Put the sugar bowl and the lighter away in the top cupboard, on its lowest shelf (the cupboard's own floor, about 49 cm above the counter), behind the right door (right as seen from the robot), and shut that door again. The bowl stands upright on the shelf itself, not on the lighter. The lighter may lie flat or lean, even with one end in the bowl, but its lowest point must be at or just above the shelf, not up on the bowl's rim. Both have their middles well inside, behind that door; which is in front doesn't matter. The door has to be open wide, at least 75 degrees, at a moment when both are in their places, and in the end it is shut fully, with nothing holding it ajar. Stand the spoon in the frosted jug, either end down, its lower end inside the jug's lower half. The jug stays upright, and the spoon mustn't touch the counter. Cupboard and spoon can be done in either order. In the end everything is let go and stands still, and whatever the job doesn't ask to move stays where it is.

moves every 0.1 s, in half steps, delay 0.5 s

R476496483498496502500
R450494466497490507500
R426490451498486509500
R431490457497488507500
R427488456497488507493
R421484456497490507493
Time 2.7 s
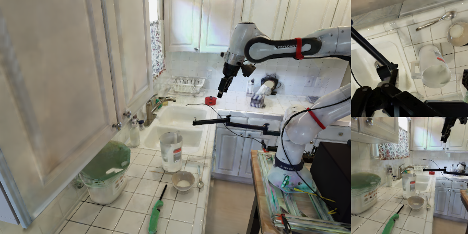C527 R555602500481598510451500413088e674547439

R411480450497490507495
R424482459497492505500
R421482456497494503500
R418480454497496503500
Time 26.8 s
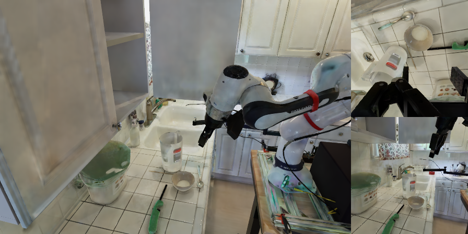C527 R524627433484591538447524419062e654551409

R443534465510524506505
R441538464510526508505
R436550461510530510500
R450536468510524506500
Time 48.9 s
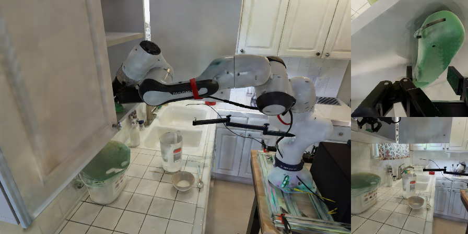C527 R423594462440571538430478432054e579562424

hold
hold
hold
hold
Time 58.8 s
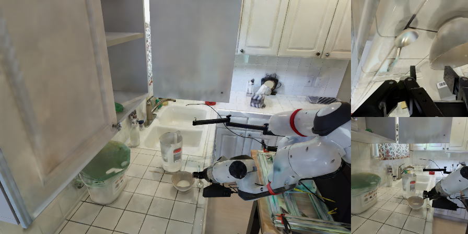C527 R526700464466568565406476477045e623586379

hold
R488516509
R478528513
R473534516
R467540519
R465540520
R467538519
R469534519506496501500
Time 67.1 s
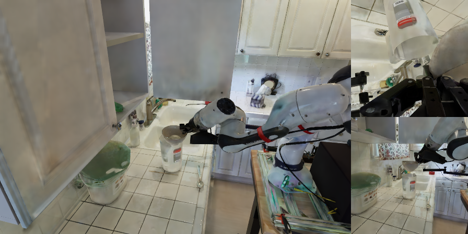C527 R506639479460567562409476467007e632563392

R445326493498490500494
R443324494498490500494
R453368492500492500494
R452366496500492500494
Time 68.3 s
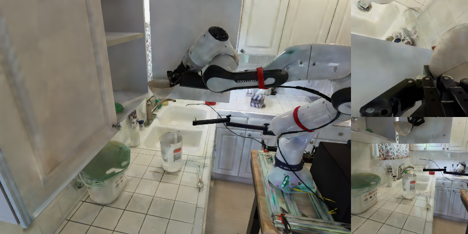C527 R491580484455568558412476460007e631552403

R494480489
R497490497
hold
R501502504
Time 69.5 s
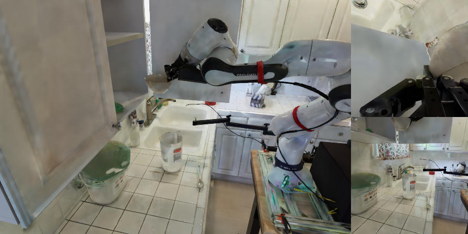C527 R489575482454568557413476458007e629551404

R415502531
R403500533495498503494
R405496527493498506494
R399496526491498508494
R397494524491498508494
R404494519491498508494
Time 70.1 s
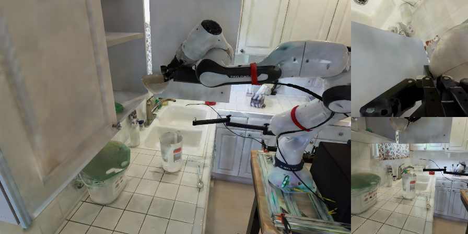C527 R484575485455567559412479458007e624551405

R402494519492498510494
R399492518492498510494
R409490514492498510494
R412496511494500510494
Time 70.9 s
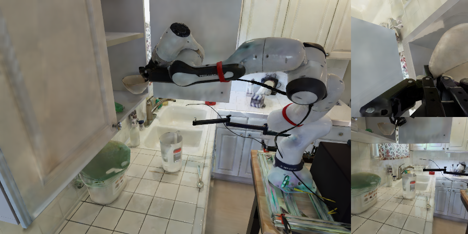C527 R460579495456568559412480457007e601550418

R467512489495502507494
R471512488495502507494
R475508489496502509494
R479506490498502509494
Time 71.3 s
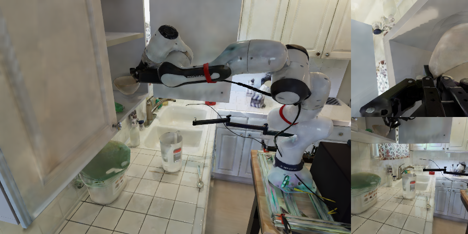C527 R450581498455568558412480457007e592552423

R481504490498502509494
R481506488498502511494
R481510488498502511494
R483512487498502509494
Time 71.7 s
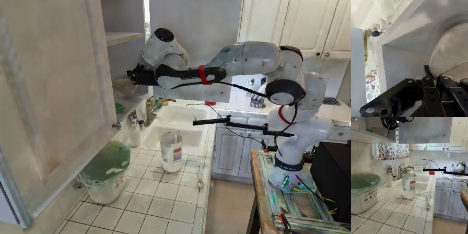C527 R447584499456569557412480456007e589553425

R485512489496502509494
R487512488495502507494
R487512488495502507494
R487512488497502507494
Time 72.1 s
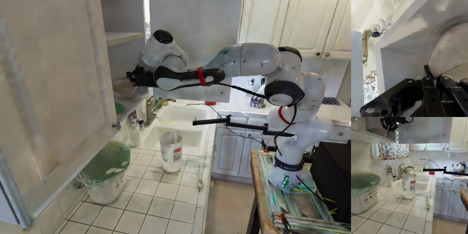C527 R446586499456569558412480457007e588554425

R487512488497502507494
R490510490497502507494
R492510490
R494510493
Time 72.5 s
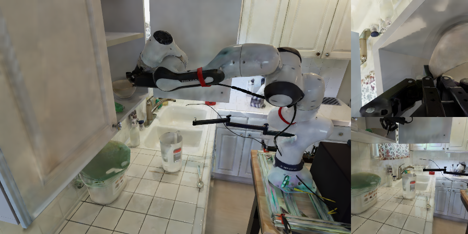C527 R446586499455568558412479457007e588555424

R497508495
R497508495
R497508495
R499508494
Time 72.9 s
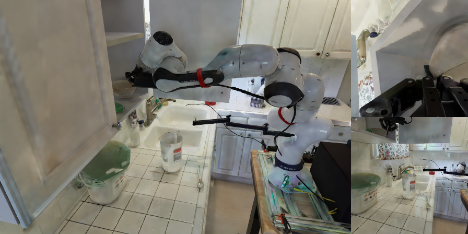C527 R445586498455568558412477458007e587555424

R499508496
R501508496
R502508498
R502508498
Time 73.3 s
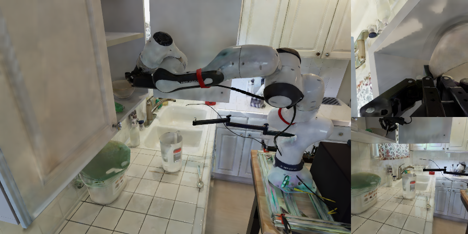C527 R444586498454568558412476458007e587555424

R502508498500498498533
R502508498500498498533
R502506498500498498531
R502494502500500500522
R501484504500500502512
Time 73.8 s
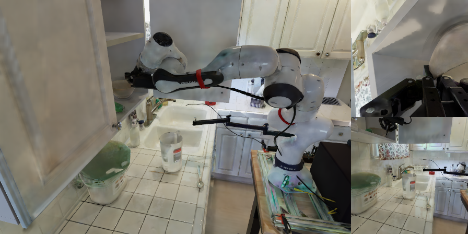C527 R444586498454567558413475458007e587555424

R501484504
R500484502
R502488502
R502490498
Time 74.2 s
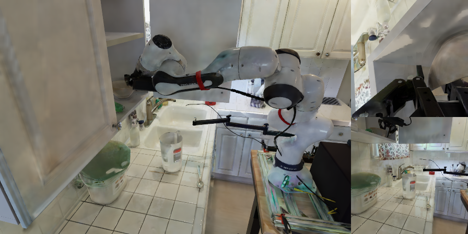C527 R444589497454568557412477458032e587556423

R501492496
R501496494
R501498494
R501500496
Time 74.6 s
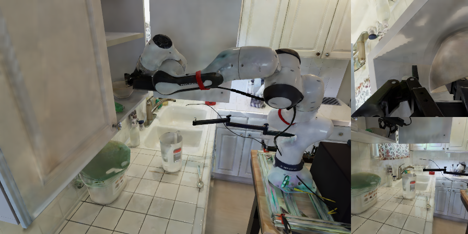C527 R444588498454568558412476458040e587556423

hold
hold
hold
hold
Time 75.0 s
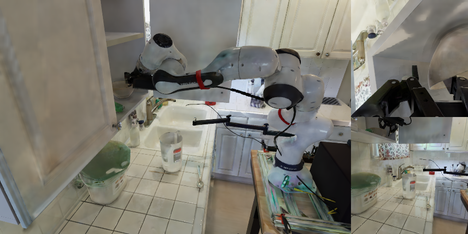C527 R444587498454567558413476458040e587556423

hold
hold
R502504500
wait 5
R517476484
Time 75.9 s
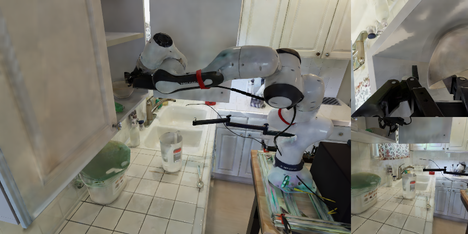C527 R444587497454567557413475458040e587555423

R534452470
R559444459
R579448456
R584466463
R592488470
R595502475500500498500
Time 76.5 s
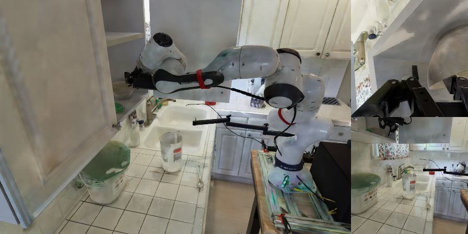C527 R445585496454568557412476458040e589554422

R599506477
R580508483
R579502479502496500500
R581496478504492499500
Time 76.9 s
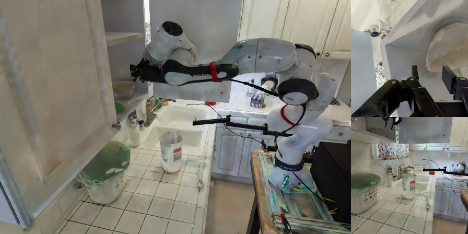C527 R454576489453568557413476457040e598551419

R591490476503488497500
R576486482506490499500
R577482479506486499500
R582480474506484499500
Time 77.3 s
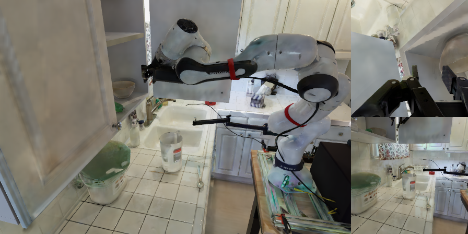C527 R466577484454570555413476457040e611547416

R593476468505482497500
R582474474506486499500
R586472471506484499490
R590470472506480499490
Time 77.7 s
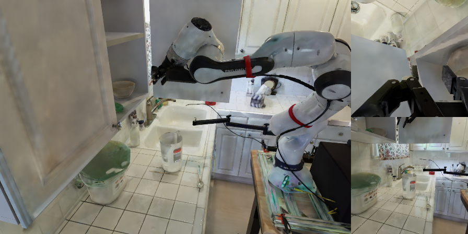C527 R477577480453572551415479452040e622545414

R600470468505478497493
R585470476504482499500
R589470477504482499494
R592470480503480497494
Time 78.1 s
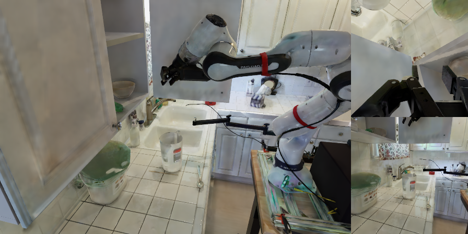C527 R487576474451574546419481444038e633545413

R602468480503478495500
R586470483504482499500
R589468485502482500495
R593470484502482498495
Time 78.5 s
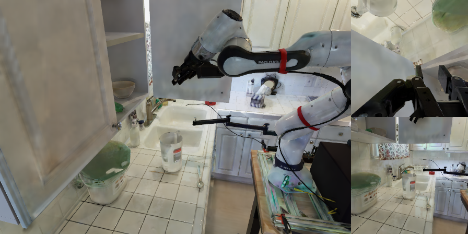C527 R498574469449576541425485436029e645547411

R603470484501480496500
R585472488502482500500
R588470489502482500494
R592472490502480500494
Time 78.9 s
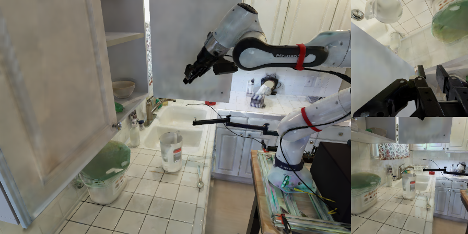C527 R509571465449578536432489428023e655550412

R602470490502478498500
R586472492500482500500
R589472493500482500494e572538519
R591474497500480498494e571538524
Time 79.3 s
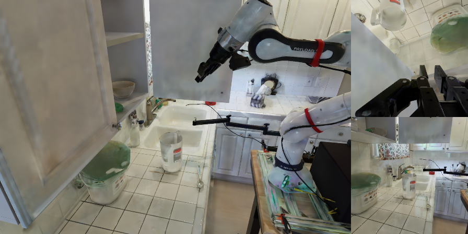C527 R522569462450581530439492421017e665554413

R600474501499478496500
R585478506500484500500
R587480514500482500495
R591484521498478500495
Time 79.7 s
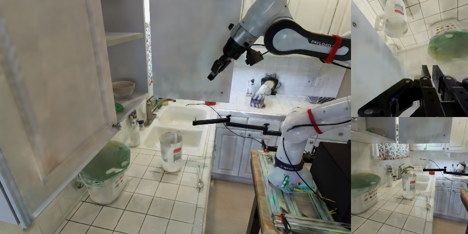C527 R533566460451583525447494416011e673557414

R600486529498474498500
R580488528498480500500
R575494537495478503500
R574502548493476504500
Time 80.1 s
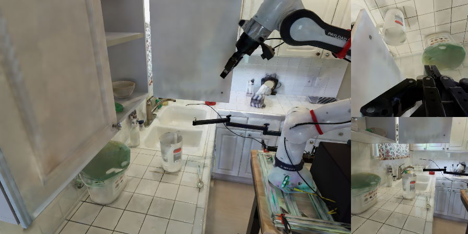C527 R545564458452586518455494411005e680560418

R576506557491474504500
R568512569487474507500
R560518577486472509500
R553524583484472510500
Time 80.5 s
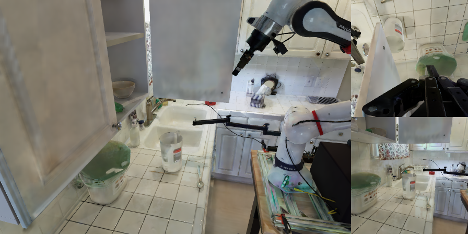C527 R557562461454588510466493406001e687563422

R538520563488480509500
R525522566488480511500
R516524572488480513500
R512530585486476513500
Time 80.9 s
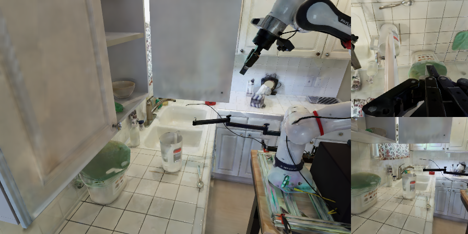C527 R567564468454589499478487403001e691565427

R507522568490482510500
R486524568488480513500
R468528570489476515500
R465524567491480514500
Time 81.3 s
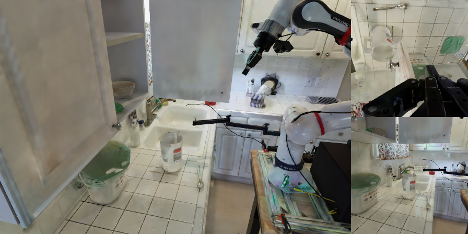C527 R572567478452587486490479403001e694566434

R443524566492480518500
R427520559492478520500
R421516552492478520500
R419512540494482520500
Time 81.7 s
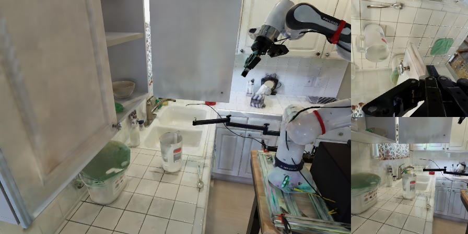C527 R574572488451583473504471404001e695564443

R425504531496486517500
R434496525498492517500
R443492522497494515500
R454490522497496515500e486490538
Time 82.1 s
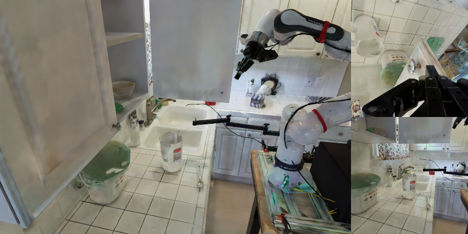C527 R568577494450579464516468407001e693561451

R460490523497498513500
R464490522497498513500
R467490519497498513500
R467490519496500511500
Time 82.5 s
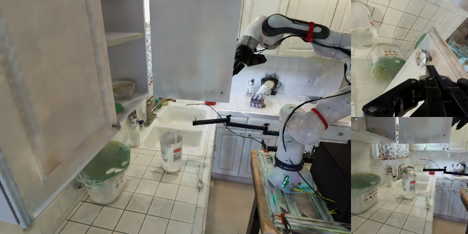C527 R558580496449575458526467409001e690557460

R467490519498500511500
R470488521498500511500
R476488520498502509500
R480488521498502509500
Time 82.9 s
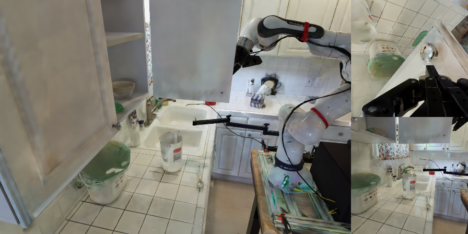C527 R554581497449573455531467411001e688556464

R484488520498504509500
R486488519498504509500
R486486519498504509500
R489490515497502507500
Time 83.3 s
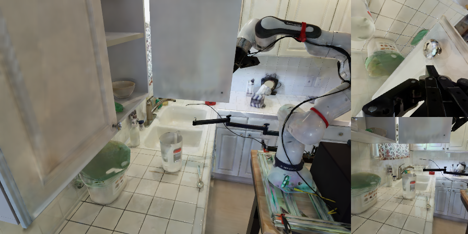C527 R552581497449573454533467411001e687555466

R492494510
R495496503
hold
hold
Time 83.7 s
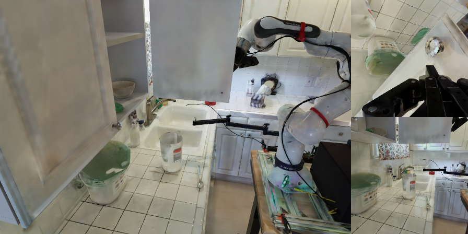C527 R551581498447572455533468411001e686555466

hold
R496500470
R490500443
R484500416504502499500
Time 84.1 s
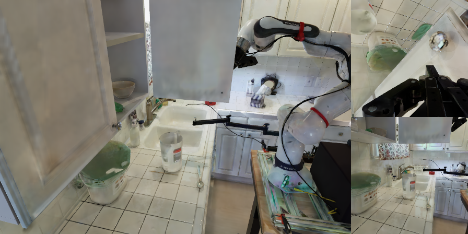C527 R549580499445570454533468411001e686555467

R480506400506506499500
R483508393506508501500
R497510419502508500500
R497512419502510502500
R493510420502510502500
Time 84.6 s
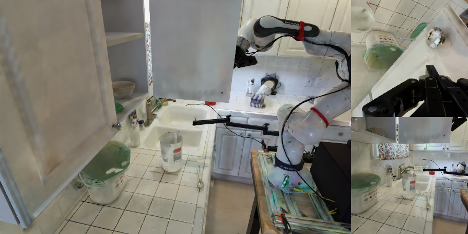C527 R548578496445570454534468412001e686555467

R487510411505510503500
R493510430502510502500
R486512427502510502500
R480512427502510502500
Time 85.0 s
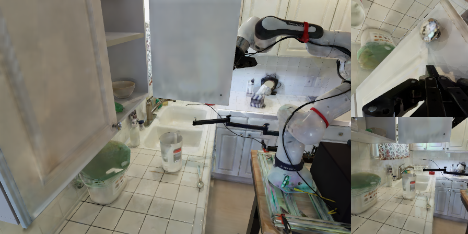C527 R543578483446572456535472411001e687555464

R472510418504510501500
R479510433502510500500
R471512433502508500500
R461512433502508500500
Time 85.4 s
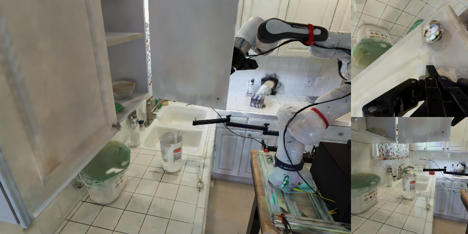C527 R539578472444572459534475409001e688555462

R452512429504510501500
R461512443504508499500
R455512442504508499500
R449510444504508499500
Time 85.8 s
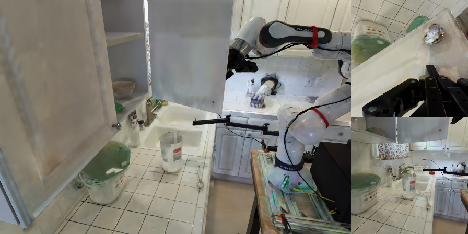C527 R534578462442572462533478408001e687555460

R439506437504510499500
R453504451504508499500
R442502451504508499500
R435500453504508499500
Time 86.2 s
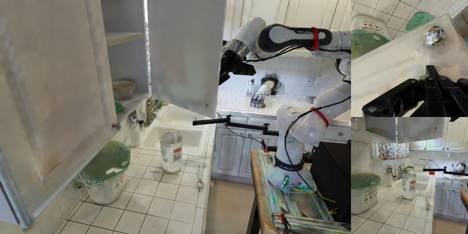C527 R528578453441572465532481407001e684552460

R424496449504510499500
R438498460502508500500
R432498459502508500500
R426496461502508500500
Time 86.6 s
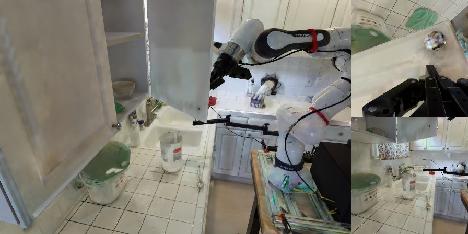C527 R520580445440573468531484406001e678548459

R417494458504510501500
R434494467502508500500
R426494469504508501500
R419494475504508501500
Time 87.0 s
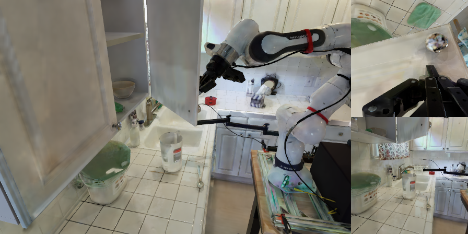C527 R511580438439573470530487405001e669543457

R409492475506510501500
R427494483506510501500
R421494486506510501500
R416494491509510502500
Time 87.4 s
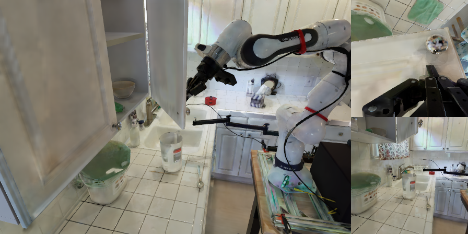C527 R501580432438573472529488405001e660538455

R407490494509510502500
R424490498507510503500
R410490499507510505500
R396490500507510505500
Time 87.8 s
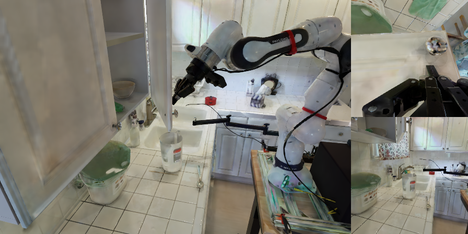C527 R490581428437574474528490405001e649536454

R386490502509510504500
R411490503507508503500
R414490508505508503500
R422488511505508503500
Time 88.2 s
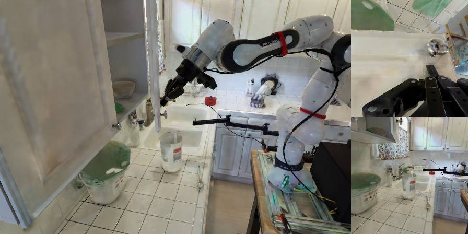C527 R481581426437574477527493404001e639534452

R427484514505508503500
R439482511505508503500
R447482511503508503500
R457484509503508503500
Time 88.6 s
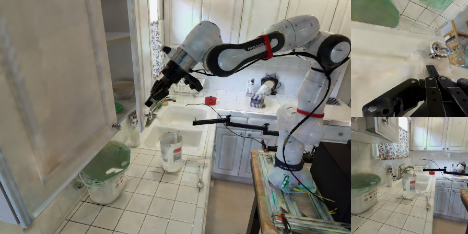C527 R466582425436574481526497403001e626534451

R465484510502508502500
R471482508502508502500
R477482509502506502500
R479482509502506502500
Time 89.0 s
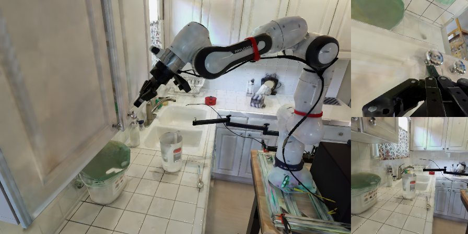C527 R458582426435574483525499403001e618535450

R482484510502506502500
R482484510502506502500
R486484509502506500500
R486484509502506502500
